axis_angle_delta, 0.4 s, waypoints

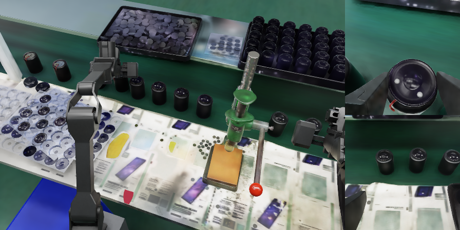R 354 -277 284, 77 1 -64, 2 -100 0, 86. L 600 473 97, 74 23 -63, 29 -96 0, 41. Camera -188 -36 891, 61 21 -77, 32 -95 0

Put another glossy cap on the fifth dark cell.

right rotation: 0.24 -0.96 -0.17 0.1
left position: 0.4 0.2 -2.1; rotation: 0.10 -0.66 -0.74 0.3; gripper: 3.6
